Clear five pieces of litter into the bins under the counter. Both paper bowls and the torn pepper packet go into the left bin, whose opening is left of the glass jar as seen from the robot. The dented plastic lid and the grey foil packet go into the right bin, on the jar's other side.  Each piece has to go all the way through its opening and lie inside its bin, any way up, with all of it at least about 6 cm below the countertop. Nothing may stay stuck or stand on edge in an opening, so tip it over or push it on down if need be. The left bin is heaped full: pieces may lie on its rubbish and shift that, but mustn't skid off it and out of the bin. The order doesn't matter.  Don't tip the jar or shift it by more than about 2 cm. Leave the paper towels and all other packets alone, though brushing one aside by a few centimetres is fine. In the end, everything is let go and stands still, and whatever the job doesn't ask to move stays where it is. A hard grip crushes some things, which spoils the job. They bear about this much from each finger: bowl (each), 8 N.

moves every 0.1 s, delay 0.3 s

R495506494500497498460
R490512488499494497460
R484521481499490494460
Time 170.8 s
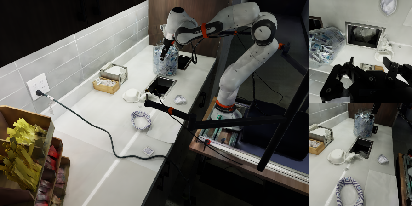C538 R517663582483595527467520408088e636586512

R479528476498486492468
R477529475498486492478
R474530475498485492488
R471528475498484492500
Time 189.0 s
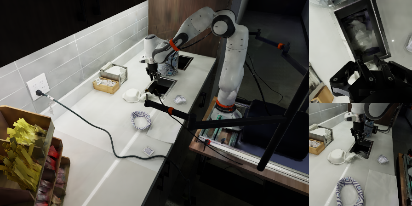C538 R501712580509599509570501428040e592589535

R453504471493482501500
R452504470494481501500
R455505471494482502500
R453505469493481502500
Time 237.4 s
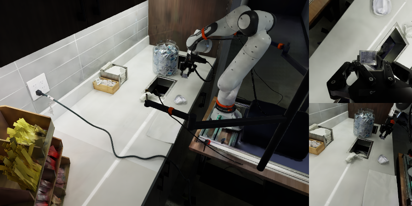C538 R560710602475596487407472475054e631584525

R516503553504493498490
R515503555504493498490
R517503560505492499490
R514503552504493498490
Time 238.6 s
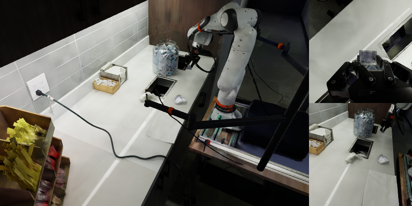C538 R572709634472596491414471458054e615585541

R519506555505493496490
R517506557505492497490
R518506562505491497490
R516506554504492496490
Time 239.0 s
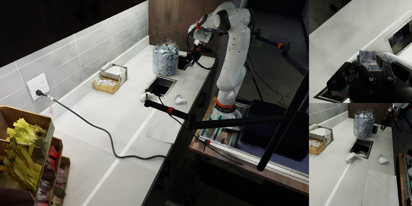C538 R577709645471595492416471453054e609588547

R513509556505492496490
R508511559505492497490
R506513564505491497490
R506513555504492496490
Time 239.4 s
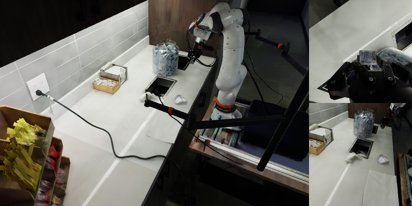C538 R580709657470595494419471448055e603591554

R503516556505492496490
R499517557505491497490
R496518561505491497490
R498516552504492497490
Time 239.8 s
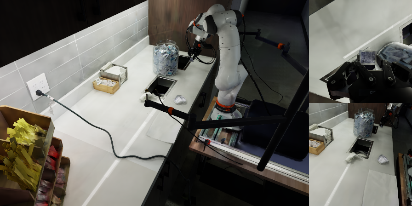C538 R581709669469595495423472443055e599597563

R495519553504492497490
R491521555505491497490
R488522559505491498490
R491521550504492497490
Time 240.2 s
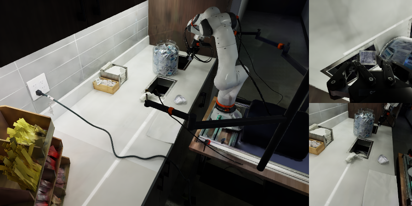C538 R579711680469595497426473438055e596604571

R490526550504492497490
R489530550504492497490
R486533554505491498490
R490530545504492498490
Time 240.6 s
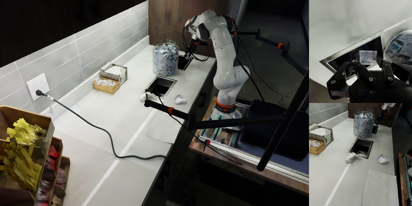C538 R576714691468595498430474434055e594612579

R493538537503494497490
R494542529502495497490
R494543524502495497490
R495541521502496497490
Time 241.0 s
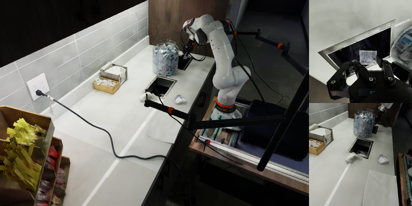C538 R572719701467594499433475430055e594621587

R496537520503496497490
R497528518503496497490
R498525517504497497490
R499523516504497497490
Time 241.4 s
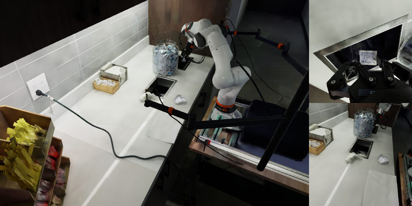C538 R570728704467594497434475429055e594629591

R499523515504497498490
R499524515504497498490
R499525515504497497490
R500525515504497497490
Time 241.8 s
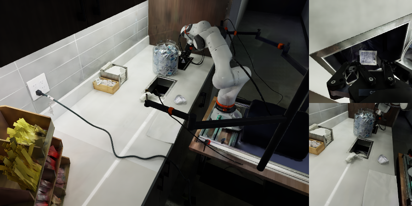C538 R570731705467594497434475429055e593632593

R499524515504497497490
R500521514504497497490
R500519514504497497490
R500517513504498497490
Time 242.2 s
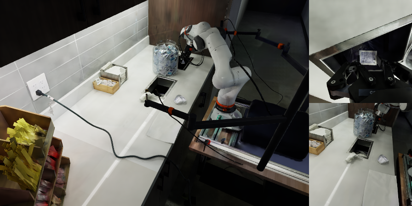C538 R569734706467594497434474429055e594634594

R500516513504498497490
R501515513504498497490
R501515512504498497490
R500514510503497498490
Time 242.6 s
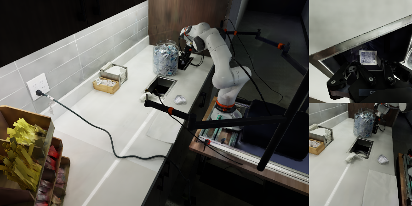C538 R569735706467594496435474429055e593635594

R500511507502498498490
R501506505
R501501502
R502497500
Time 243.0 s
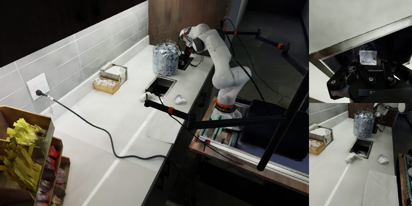C538 R569738708468595499435477427054e593637595

R502496499
R502497498
R501498497
R501499496
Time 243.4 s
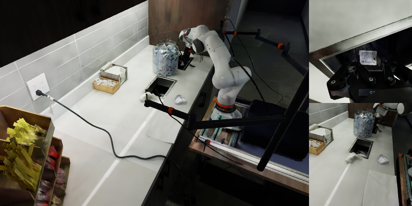C538 R569740710469595500435479427054e593640596

R500499496
R500499496
R501499496
R500499496
R500499496499500500522
R500499496499500500522
R500498496499500500522
R500498496499500500514
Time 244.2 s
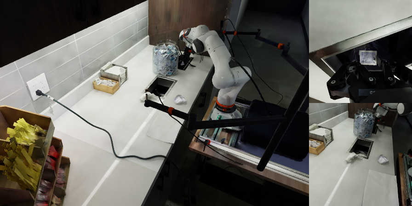C538 R569739710469595500435479427054e593639596

R500499497
R500499498
hold
hold
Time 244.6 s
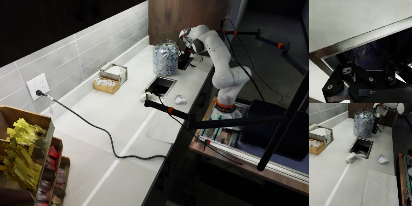C538 R569739710469595499436479426076e593639596

hold
hold
hold
hold
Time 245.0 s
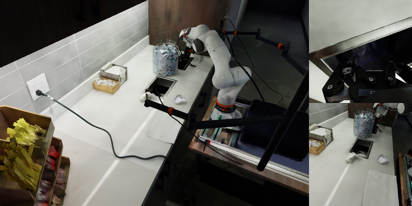C538 R569739709469595499436478427076e593638596

R500490500
R500480500
R500460500
R501443499500499499500
R507435487501497498500
R513435475501495497500
R518453462500494497500
R520472454500493497500
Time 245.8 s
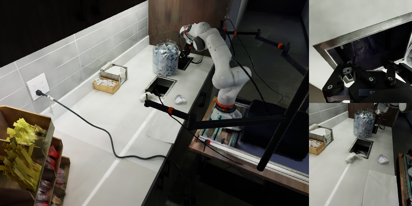C538 R569731709469595499436479426076e594635595

R522486449500492497500
R517496462501494497500
R517497464503494497500
R518496464504493497500
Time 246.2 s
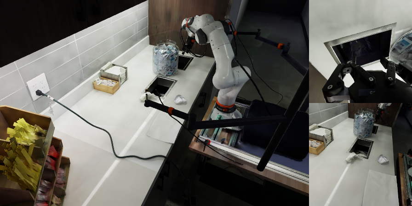C538 R573713700473596497440481422076e594620586

R520494460504492496500
R516493471504494498500
R513492469504494498511
R512492466504493498511
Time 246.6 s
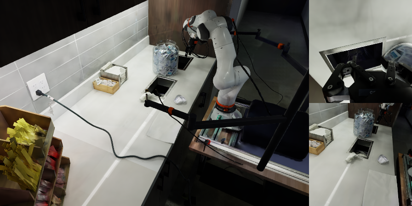C538 R578712688477597494445482418076e595610578

R512493461505492497508
R509493472505494498500
R505493470505494498500
R504493467505493497500
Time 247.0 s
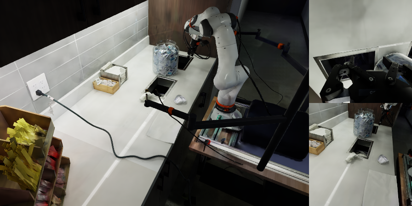C538 R581712677481598493451484414088e596602570

R503493462505493497500
R502493473505495498500
R499493473505495499500
R497493472505496498500
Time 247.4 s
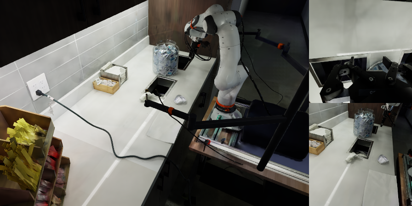C538 R581711665485599492458486411087e599596562

R494494467505495497500
R495494478505498498500
R493494476505498499500
R492494475505497499500
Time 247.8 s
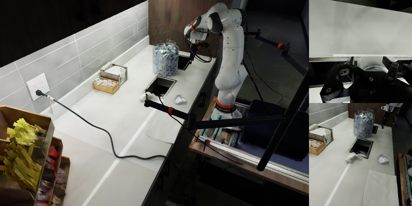C538 R580712653489599492465488407087e603591554

R490494470505496498500
R492493480505498499500
R491493478505498500500
R491493476505498499500
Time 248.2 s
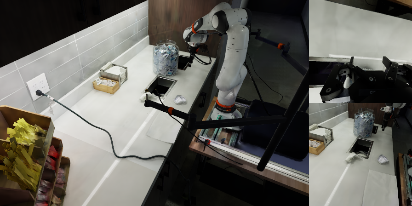C538 R577712642493599492472490405087e607588547

R489494471504497499500
R491493481504499500500
R489493479504498500500
R490493478505498499500
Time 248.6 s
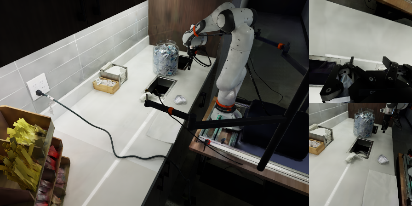C538 R574713631497600492478492403087e612586541

R487494472505497499500
R489494481505499500500
R488494479504498501500
R488494478504498500500
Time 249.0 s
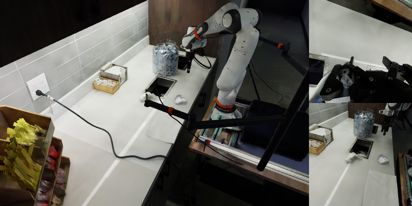C538 R570713620501600493484493401087e616584535

R486494472504497499500
R489494482504499500500
R488494479504498500500
R487494477503498500500
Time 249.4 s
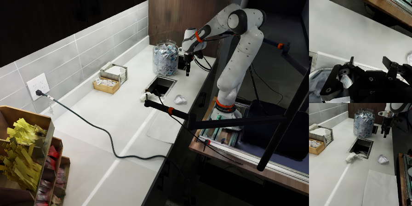C538 R567714609504600494491495401087e620584531

R484494472503497500500
R487493481503499501500
R487493479503498500500
R486493476503498500500
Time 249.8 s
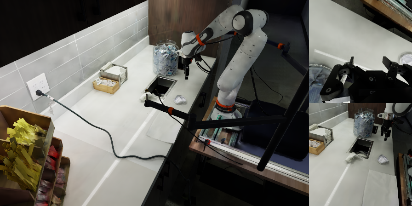C538 R563714599507600496498496400087e624583526

R484494469502497499500
R487493478
R486492477502498499500
R485492475502498499500
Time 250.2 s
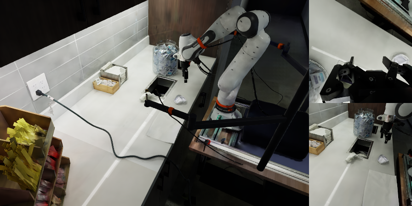C538 R560715589510600498504498400087e626584523

R483493469502497498500
R485493478
R485493476501498499500
R483493474501498499500
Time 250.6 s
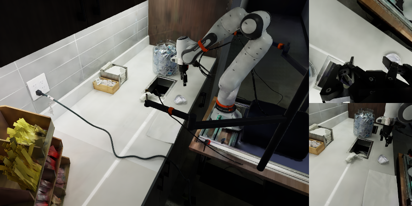C538 R557715580512599500510499400087e628584521

R480493467501497499500
R482492475
R482492474500499500500
R483492476499500500500
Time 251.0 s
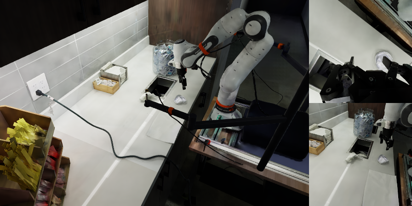C538 R554716568517599503517500402087e629584519

R482493475499500500500
R481493476498500501500
R482493478
R484493485497503501500
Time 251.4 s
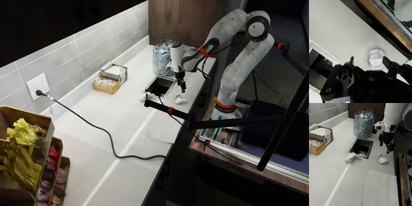C538 R551716560519598506524502403087e630584518

R485493488497503501500
R485493489497503501500
R484493489497503502500
R484493488497503502500
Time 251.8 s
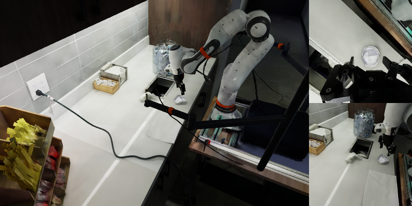C538 R549716554520598508527502404087e630584518

R484494488497503501500
R484494488497504501500
R484494490497504501500
R485494493497504501500
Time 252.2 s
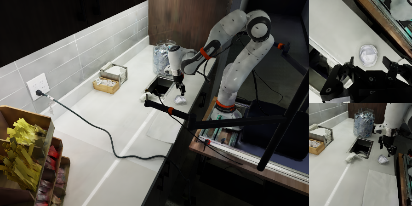C538 R549716552521597509529502404087e630584518

R485494495497505502500
R485494496497505502500
R485494497497505502500
R485494497497505502500
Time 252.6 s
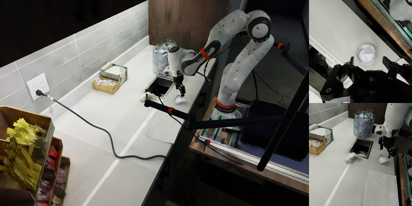C538 R548716550521597509530503405087e630584518

R486494498497504501500
R490496499498503500500
R494498500
R497500501
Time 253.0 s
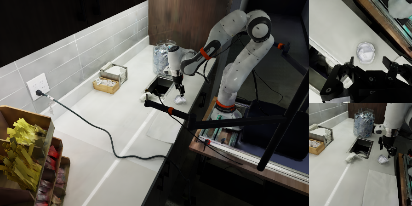C538 R547715549520598508528502404087e629584518

hold
hold
hold
hold
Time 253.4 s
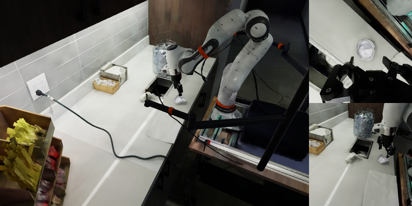C538 R544714549520598506526500403087e628584518

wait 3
R503507501
R505515502
R507527503
R508535503
R508535504
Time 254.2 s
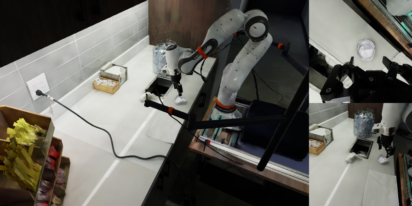C538 R544715549521598505525500403087e626584519

R507532505
R506527507
R505523508502499502500
R504519508502499502500
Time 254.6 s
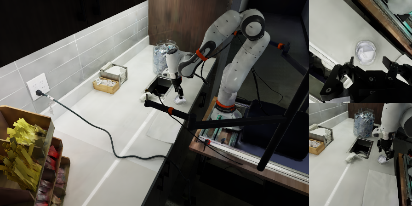C538 R546722548522598504525498403087e622583521

R504517507502498502500
R504515507503498501500
R505515507503498501500
R505515507503499501500
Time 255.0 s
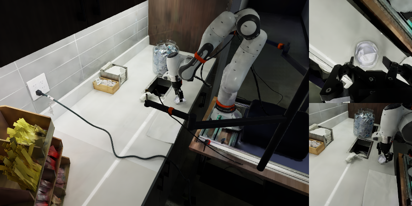C538 R547728548521598503525498403087e618583522

R504515507502499502500
R504512506502499502500
R503509506502499502500
R503506506502498501500
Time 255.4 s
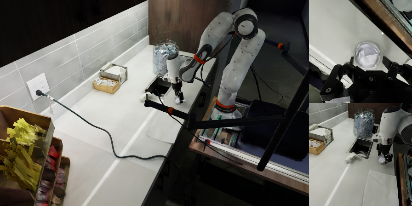C538 R548731549522598503525498403087e615583523

R503505506503498501500
R503505506503498502500
R503505505502498502500
R503504503
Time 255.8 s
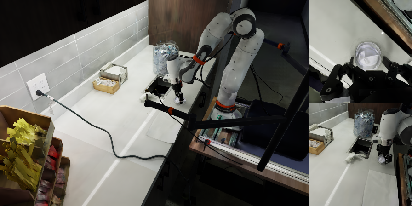C538 R548732549522598503525498403087e614583524

R502503502
hold
hold
hold
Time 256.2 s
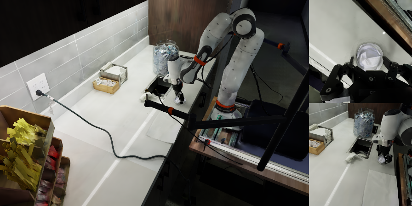C538 R549733550520598505526499403087e614583524

hold
R500499499500500500460
R500499500500500500460
R500499500500501500460
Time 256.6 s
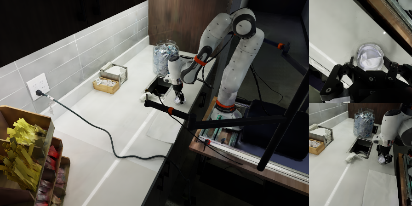C538 R549733550520598505527500404087e614583524

R500499500500501500460
R500499500500501500460
R500499500500500500460
R500499500500500500460
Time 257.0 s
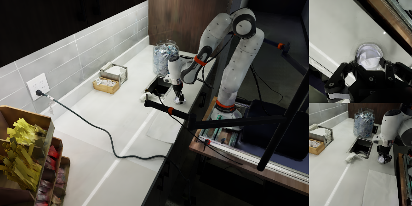C538 R549733550520598505527500404066e614583524

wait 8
R501489502
R502479505
R506458511
R508440517500499502490
R512436532499497504490
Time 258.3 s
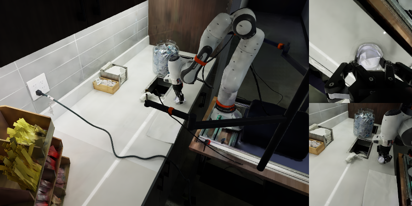C538 R549733551520598506526500404066e615583523

R516439543498496506490
R519458548498496506490
R520476549498496505490
R519490547498495504490
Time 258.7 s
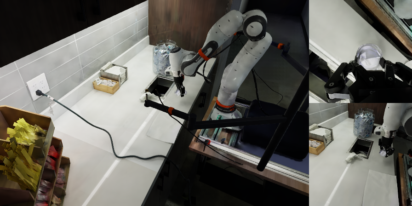C538 R550719557519598507526502403066e627584519

R514498533498496502490
R511500534499495502490
R508500538499495503490
R509499545499495504490
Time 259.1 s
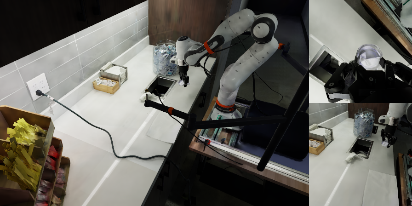C538 R556710572513599506527502404066e638586515

R507500538499496503490
R507501540499496503490
R507502543500495503490
R509503549500495503490
